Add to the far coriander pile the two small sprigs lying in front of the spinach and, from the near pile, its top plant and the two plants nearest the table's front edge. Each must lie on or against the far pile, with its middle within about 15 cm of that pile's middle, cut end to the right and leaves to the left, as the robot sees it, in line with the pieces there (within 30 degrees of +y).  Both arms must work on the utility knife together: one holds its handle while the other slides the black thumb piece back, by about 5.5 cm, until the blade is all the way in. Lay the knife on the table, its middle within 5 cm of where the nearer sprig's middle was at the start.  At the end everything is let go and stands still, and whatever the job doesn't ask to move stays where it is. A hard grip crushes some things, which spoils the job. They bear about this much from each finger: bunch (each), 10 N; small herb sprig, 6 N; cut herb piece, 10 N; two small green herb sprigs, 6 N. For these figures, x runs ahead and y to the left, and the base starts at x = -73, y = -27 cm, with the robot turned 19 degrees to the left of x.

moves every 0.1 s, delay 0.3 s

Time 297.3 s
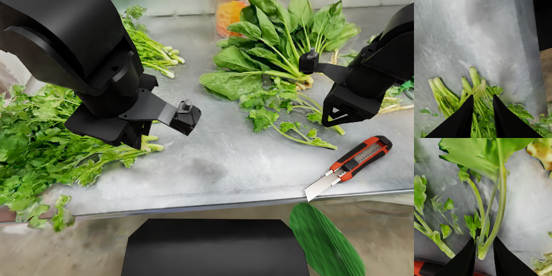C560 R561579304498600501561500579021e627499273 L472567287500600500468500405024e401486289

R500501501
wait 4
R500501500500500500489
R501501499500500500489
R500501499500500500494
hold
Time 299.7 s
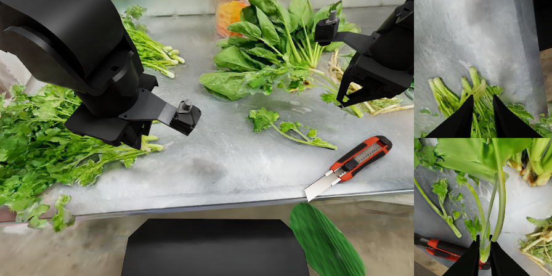C560 R560564305494600504561500579012e629494267 L472567287500600500468500405024e401486289

R501488499e502493490
R501497497e501495494
R501497496
R499498496
R499498496
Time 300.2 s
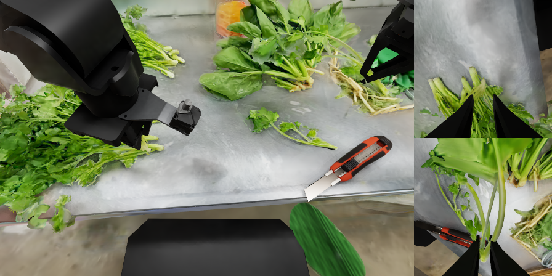C560 R560552305490599509561499579012e631491261 L472567287500600500468500405024e401486289

R500498498
R501499499
hold
hold
hold
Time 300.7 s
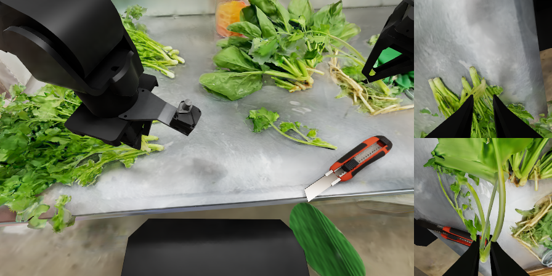C560 R560551305490599509561499579012e631489260 L472567287500600500468500405024e401486289

hold
R489500504 L499505500
R479500509 L498510500
R468500513500499500500 L497511499501500500500
R463501515 L497509499
R466502517e467485534 L496508497
R465503518499501499500e465485533 L497508497
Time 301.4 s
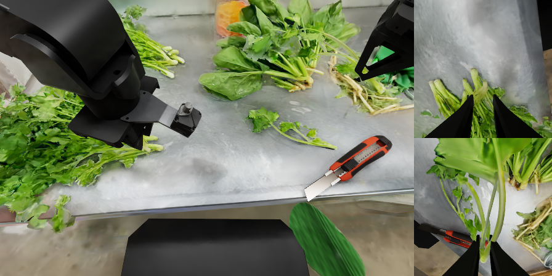C560 R556551306489599509562500578012e628488264 L472569287500600501468501405024e401487290

R467501519 L497508497e495512501
R463499520 L497507497e495512501
R477500514 L499505498
R476502513500501501500 L500502500
R470503515 L500503500
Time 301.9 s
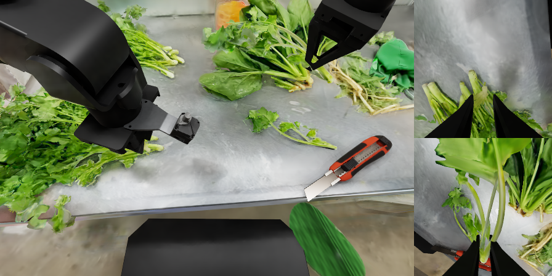C560 R539551313490599509562500578012e614481279 L471573287499600501468500405024e401490291

R460503518499501500500 L500505499
R473503512 L500503499
R475502514 L499503499
R471502516 L499504499
R460503518500501501500 L499505499
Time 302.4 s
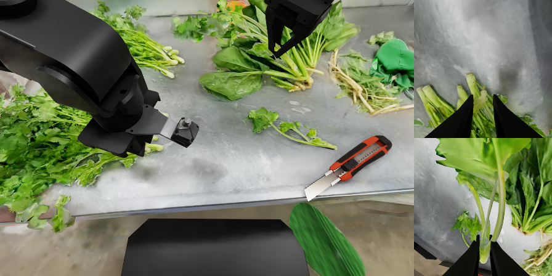C560 R526551319490599509563499578012e601479289 L471575287500600501468501405024e400493291

R472503511 L500503499
R474503512
R470502515499502501500
R459503517 Le497506500
R471503511 Le497506500
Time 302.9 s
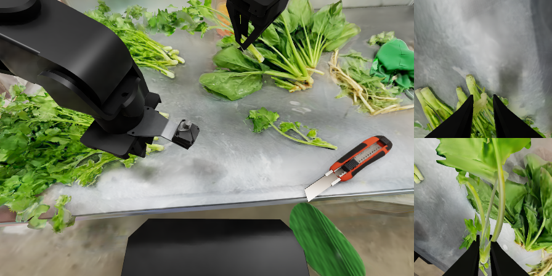C560 R515550324490599510564499577012e589479296 L471576287500600501468501405024e400494292

R474503512499502500500 L500501500500500499480
R470503515499503500500 L499499501501500500480
R459503517 L499499501500500500492
R471504509
R474504511499502501500
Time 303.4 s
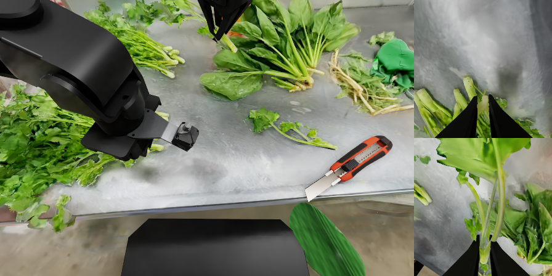C560 R503550331490599510566499575012e578480300 L471576287500600500468500405009e400495292

R470503514498502501500
R459503516
R470504509499501501500
R474507511499503501500
R471510514499503501500
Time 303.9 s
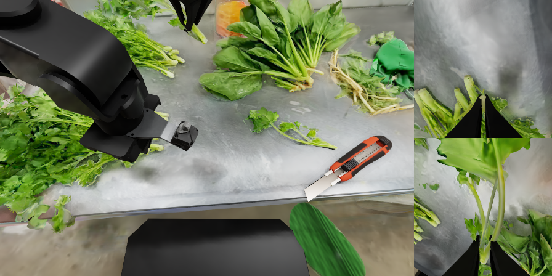C560 R489550337491599510566499575012e564481304 L471576287500600500468500405003e400495292

R469511513
R475519506
R483525508
R489533507
R493538503
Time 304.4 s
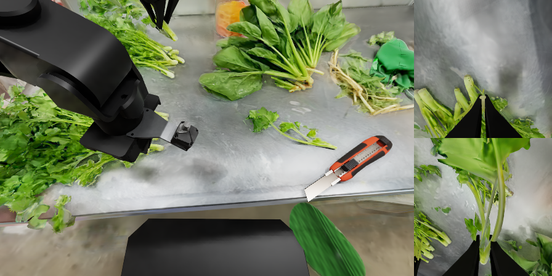C560 R476552342490599510568500574012e550485306 L470576287500600500467500405003e400495292

R497534500
R497529500
R496524500
R496523499
R496523499
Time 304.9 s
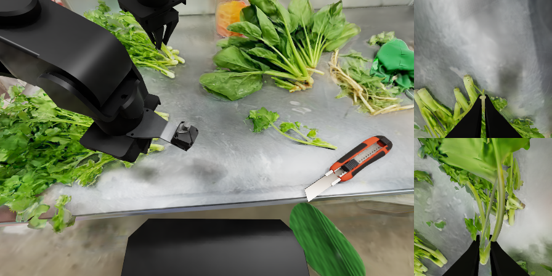C560 R474565344489599509568501573012e546493308 L470576286500600500467500405003e400495292

R496523499e497522505
R496517499500500500523e498519504
R494511497498500501523
R496502500500500500514
R496500501
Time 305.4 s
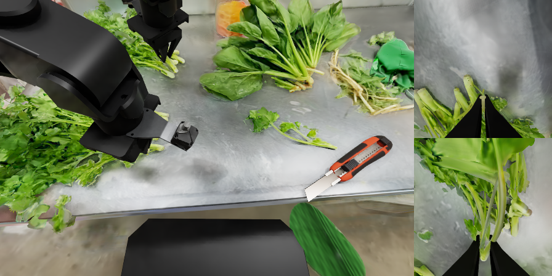C560 R474573344490599510568499573016e546498310 L470576286500600500467500405003e400495292

R495495501
R495489501
R496479501
R496470502
R496463501
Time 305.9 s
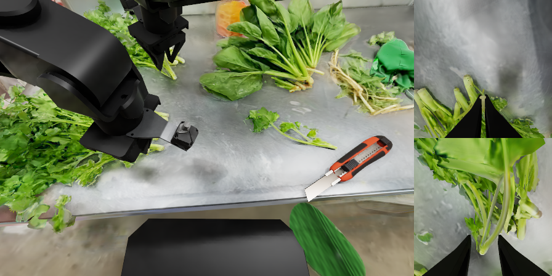C560 R474574343490599509568500573033e546499310 L470576286500600500467500405003e400495292

R496464500
R497468500
R497476501
R498481501
R499484502
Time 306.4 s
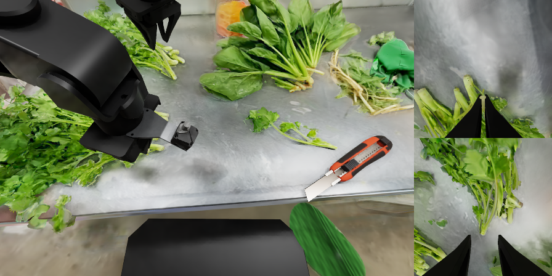C560 R473560343490599510568499573033e546492308 L470576286500600500467500405003e400495292

R498485501
R498487502
R498489502
R499490502
R499490501e497489495
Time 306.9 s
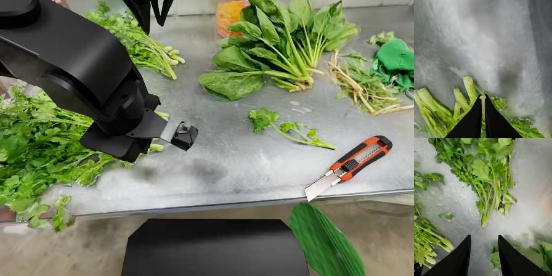C560 R473553343490599510567499574033e547487307 L470576286500600500467500405003e400495292

R498490501e497489495
R501491505
R500497503
hold
hold
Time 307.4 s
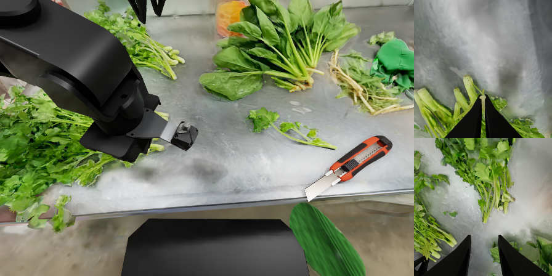C560 R472548343489599510568500574033e547483305 L470576286500600500467500405003e400495292

hold
hold
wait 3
L500500500500500500510
L500499500500500500511
L500500500500500500507
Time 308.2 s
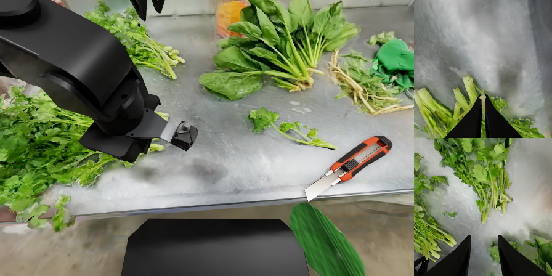C560 R473547344489599510568500573033e547483305 L470576286500600500467500405003e400495292

hold
L501500501501500500492
L500500501501500500492
L500500500
hold
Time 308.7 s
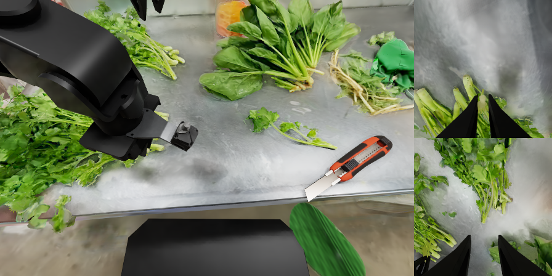C560 R473547344489599510568500573033e546483305 L470576286500600500468500405010e399495292

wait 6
R510500496499499500500 L500499500
R521501492 L501498500
R533500486499498499500 L501497499
R540498485499498499500 L500496499
R536497485499498499500 L500496499
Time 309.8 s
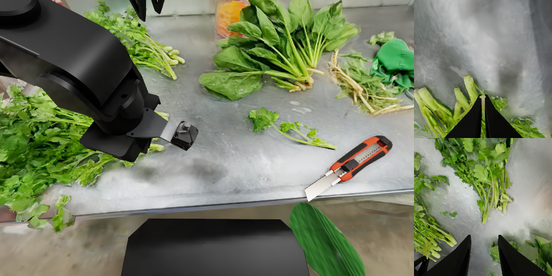C560 R473547343490599509568500574033e548483305 L470576287500600501468501405004e399495292

R534500483498497498500 L500494499
R536501481498497498500 L500493499
R538500482 L500493500
R538502481499498499500 L500491499500500502500
R537505479499497498500 L499488499
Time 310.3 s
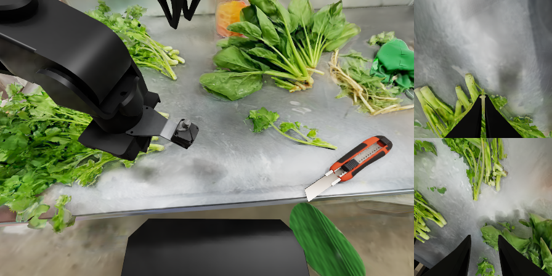C560 R489547337491599507565500576033e563481303 L471575287500600501468501405004e399494291

R535506478499497498500 L501487500501501502500
R534507478499497498500 L501486499e507481497
R534508478499497499500 L502485498501501502500e509478497
R533509477499497499500 L501484499501501504500
R533511477499498498500 L500487495499502504500
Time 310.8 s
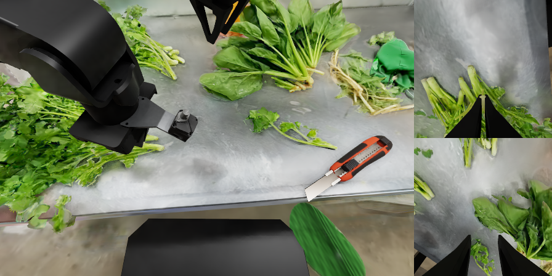C560 R505549328494600505563500578033e578479300 L470570287498600501469500405004e399491290

R532513476500497498500 L500486496500502503500
R530514476500497498500 L501485498501501503500
R531514475499497498500 L502484498501502503500e511475493
R529515475499497498500 L503482498501502502500e512473492
R529516475499497498500e522500487 L500483500501501504500
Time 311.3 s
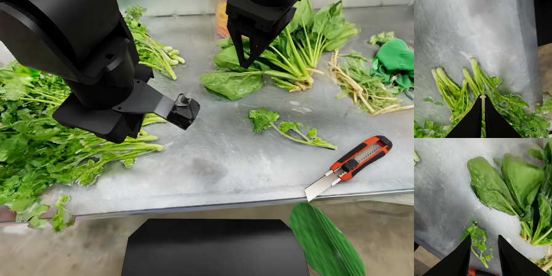C560 R518554319496600502561501580033e590480296 L470563287494600502470500405003e401483288

R527517476499497499500e521502488 L499485499500500504500
R525514479 L500486499500500503500
R521512481499499500500 L501486502
R516510485 L502490502500500502500e510481492
R512510488500499499500 L502491503e511480493
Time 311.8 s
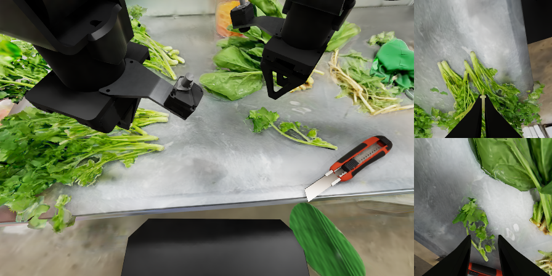C560 R531563308499600500558500582033e600482291 L470555286490599503468500405003e404474283

R511511490 L500492503501499503500
R510511489e512514498 L500495502
R509510490e514516498 L500496501
R506509489498499501500 L501496502
R505506491 L501495502
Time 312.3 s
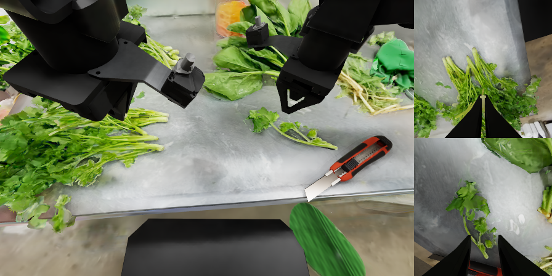C560 R537567304501600501557499582033e605483288 L470550286489599505467501406003e406468280

R506506492 L501495502500500502500e508489496
R507507492 L501495502e508488496
R506507492 L501497501
R504505494e508509498
R503503495e507508498
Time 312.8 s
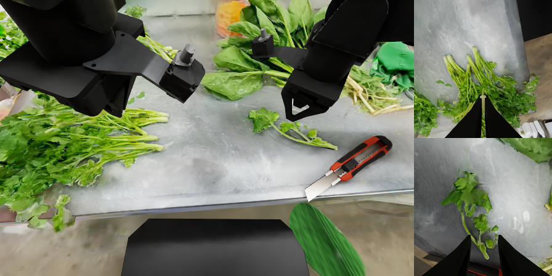C560 R539569302501600501556499583033e607487288 L470548286488599505467501406003e406466279

R502503495
R502501496
R501501496
R501501497
R500501498
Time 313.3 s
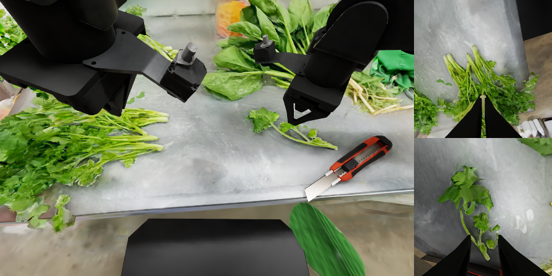C560 R540571301501600500556500583033e609489288 L470548286487599505467500406003e407464278

hold
hold
hold
R499505499500497500500 L502500512500499500500
R498510499500495500500 L504500523500498500500
R498512497499496500500 L506501534501496500500
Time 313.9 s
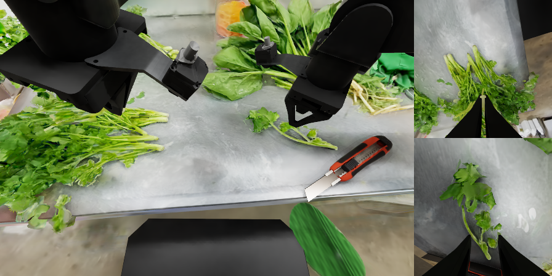C560 R541571300500600500556500583033e609489288 L470548287487599505467500406003e408464279

R498511498498497499500 L506504537500496500500
R498509499499497499500 L506505537499497500500
R499508501e500511504 L506505538500497500500
R498508500e500512505 L506504540500496500500
R497508500 L506505540500496500500
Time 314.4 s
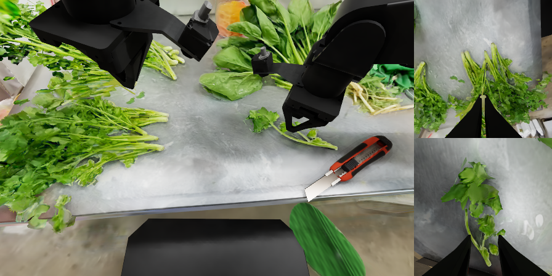C560 R540574299499600500551501586033e609491289 L473546298487599504470500405003e411465282

R499505503 L506505541500496500500
R499505503 L506505540500496500500
R499507502 L506505541500496500500
R499507502 L505505540500496500500
R500506502 L505506540500495500500
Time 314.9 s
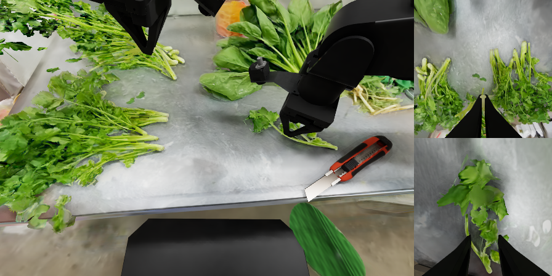C560 R540577298500600499549501587033e609495290 L477546316487599504474500403003e418468289

R500506502 L505506540500496500500
R499505503e500507502 L506506540500496500500
R499504503e500507502 L506506540500495500500
R498502502 L506505539499495500500
R499500505501500500484 L506506540499496500500
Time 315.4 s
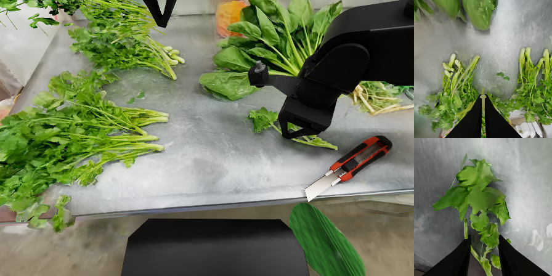C560 R540579298500600500549500587033e609497290 L480546335487599504478501402003e427472296

R499500505501500500484 L505507541500495499500
R500500504500500500492 L505507540500495499500e534516515
R500500504 L504509540499495500500e537519515
R500500503 L503509542500494501500
L503513534500494500500
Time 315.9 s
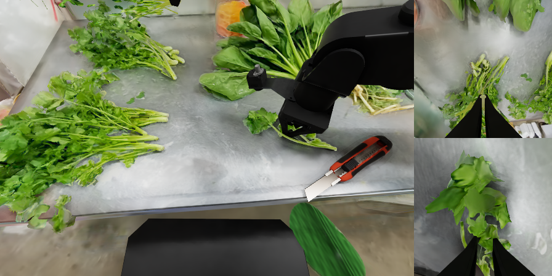C560 R540580298500600499549501587018e610498291 L484546353487599503482501402003e440478303

L499521527500495498500
L499525521500497496500
L498533513499497496500
L500537504498498495500
L500533499498500496500
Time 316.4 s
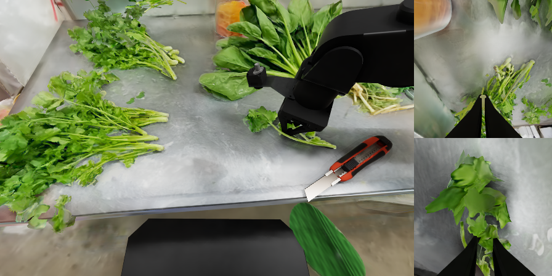C560 R540580299500600499549501587018e610498291 L487550368488599503487501401003e456487308

L498530498498500496500
L497527497498500496500
L495526496497500497500
L496525495497500498500
L497526495498500497500
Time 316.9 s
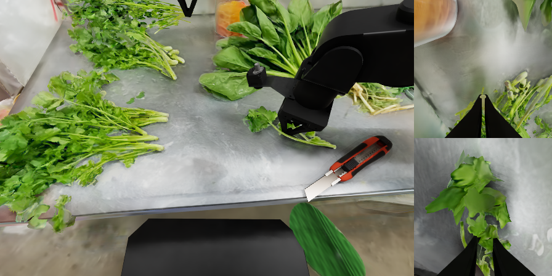C560 R540580299500600499549501587018e610498291 L488562372494600503488503401003e456496311

L497520495498500498531e487516503
L496514494497501499531e489513502
L499510495497501498520
L497508497
L498502498
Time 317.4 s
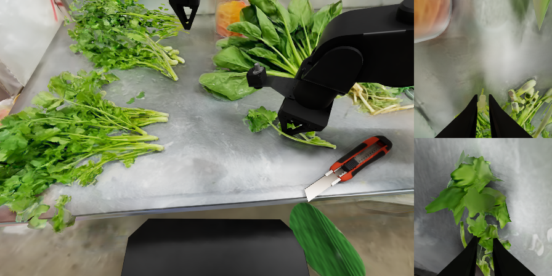C560 R540580299500600499549501587018e610498291 L487568372497600503489502401022e453500312

L498497498
L499489499
L499482500
L500472502
L500468503
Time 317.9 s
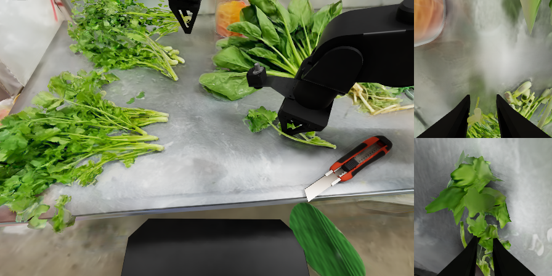C560 R540580299500600499549501587018e610498291 L488568370499600500487500401033e453500312

L500472503
L503481502501500500500
L503486501
L502488501
L501487501
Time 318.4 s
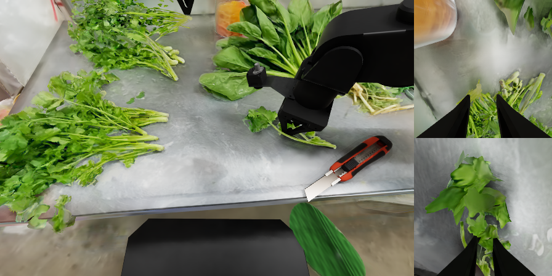C560 R540580299500600499549501587018e610498291 L489556370500600499489499401033e454495311

L502488501
L501490501
L502491501
L501491501e507493497
L502491501
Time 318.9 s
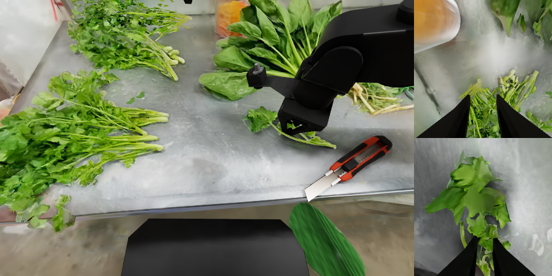C560 R540580299500600499549501587018e610498291 L490551370500600499489499401033e455493310

L499493502
L500496501
hold
hold
R500499500500500500511
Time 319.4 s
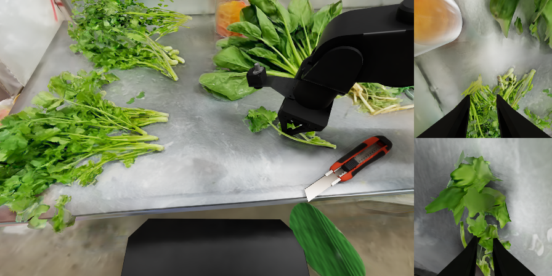C560 R540580299500600499549501587018e610498291 L491548370500600500488500401033e457491310

R500499500500500500511
R500499500501500500506
R500500500
R500500499500500500489
R500500499500500500489
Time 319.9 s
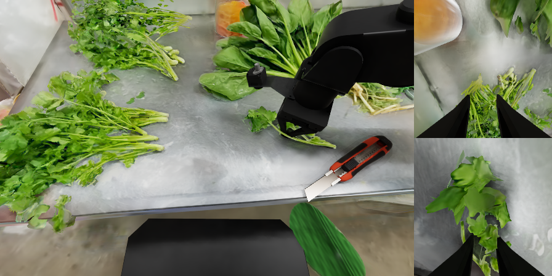C560 R540580299500600499549501587028e610498291 L490548370500600500489500401033e457491310

R499500499500500500494
hold
hold
hold
hold
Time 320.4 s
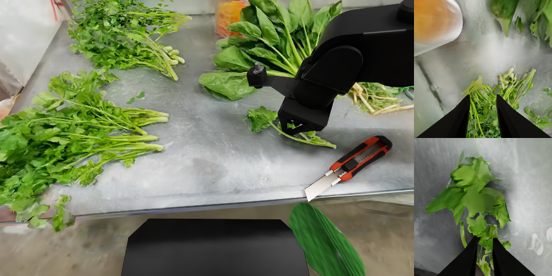C560 R540580299500600499550501587017e610498291 L491548370500600500488500401033e457490309

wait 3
R500498499 L500500488500500499491
R500497500 L500500477500500499491
R500496500 L495499462499503501494
R500496500 L493503458
R500496499501500501500 L498505455497504500500
R500494500502500502500 L499505455498504500500
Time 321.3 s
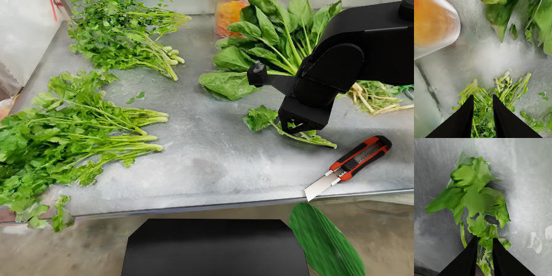C560 R540579299500600499550501587017e610498291 L492547367501600501490501400024e453486308

R500493499502499503500 L498503456
R501492500502500504500 L497502454498503500500
R503489501503501505500 L497502455e470495488
R502487500503501506500 L496504456e470498489
R502485500503501506500 L497504455499503499500
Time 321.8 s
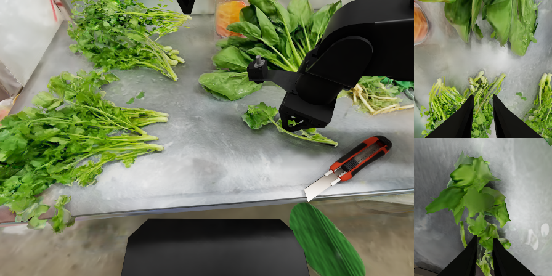C560 R539577299498600501549500587017e610497290 L490548350500600501492501400024e438476302

R502485502504500506500 L495505456
R502483505504500507500 L495505456
R504482506504501507500 L493508457
R505483510504503506500 L490512458e475506492
R505483512503503505500 L489514460500502500500e474510493
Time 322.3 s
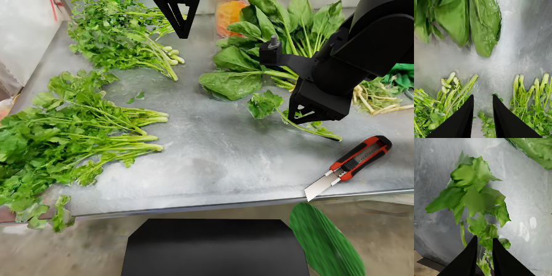C560 R539570300488599507548500587017e616495284 L489549329500600500492500400024e426473296

R505483514503503504500 L490515459
R507483519503504504500 L489521459498502500500
R508484521503504505500 L487524459498502500500
R509484522503505505500 L486525461498502500500e478521499
R509483521503505504500 L484527461497502500500e477525502
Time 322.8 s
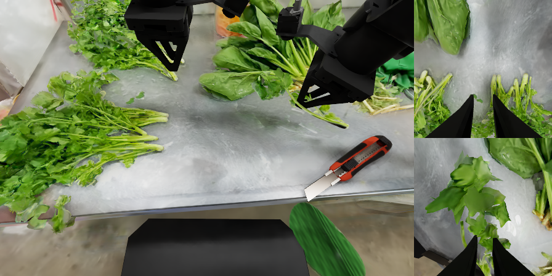C560 R540562303479597512549500587017e622494277 L485553313500600502493502400024e417473292

R507484520503504504500 L489525464497502498500
R507486518503504504500 L492518470498503499500
R507490515502504503500 L493514477
R506492513501503503500 L493515481e488520503
R506493511501503502500e505505496 L493515484e487522503
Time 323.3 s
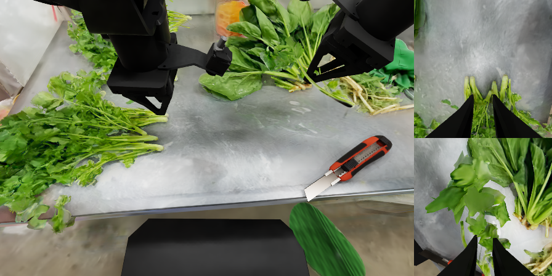C560 R542554310473595516551500586017e625493272 L480563299500600502492502400024e410479292

R507493511501504502500 L496513485498500497500
R505496509501503502500 L498508489
R506501507 L497507490
R505501506 L497509489
R506500507500502502500 L497509489
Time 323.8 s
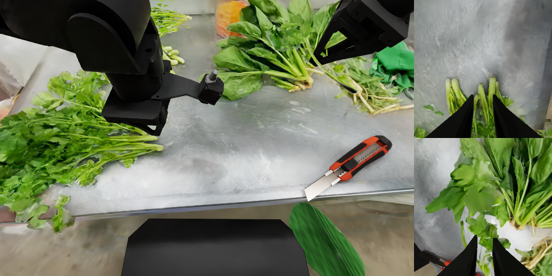C560 R542549314470593520553499585017e627493270 L477568293499600501492501400024e408484293

R506499507500502502500 L496509489
R506501507499503501500 L496508491e492515501
R504502505 L497506493e493513501
R503502504 L499504494
R503502503 L500501496
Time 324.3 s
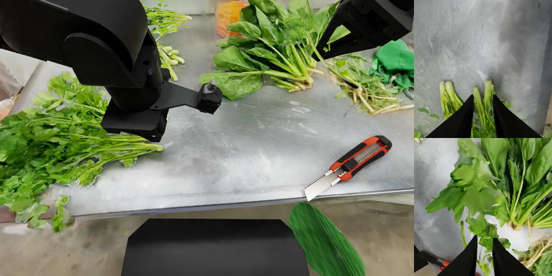C560 R543548315469593520553499585017e627493269 L477570291500600502492502400024e407486293

R503503503 L500501496
R503502503 L500501497
R502503502 L500502497
R502503501 L500501498
R502502500
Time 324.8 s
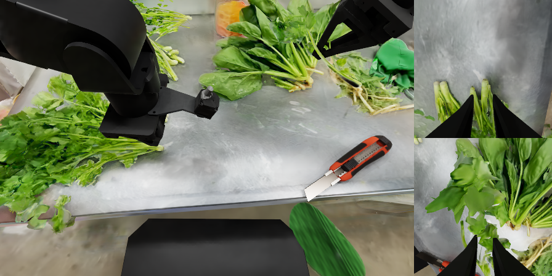C560 R544548316469593521553499585017e627493269 L476571290500600501492501400024e406488294

hold
hold
hold
hold
R489501505 L499506501500502501500
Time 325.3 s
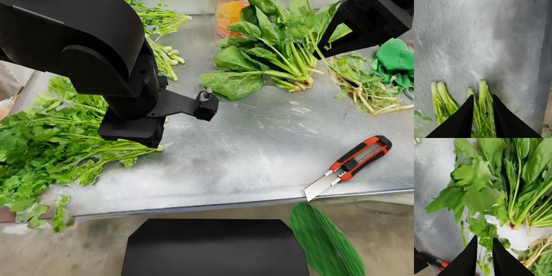C560 R544548316469593520554500584017e627493270 L476571289501600501491501400024e405489294

R479501509500501500500 L499511501500503501500
R466500513 L499512500498502501500
R460500513 L499511501498502502500
R463500514501499500500 L499510504
R464500514 L499509505e501511505
R463500514500500500500e469505529 L500509504e501512505
R460500515e467506530 L502508503
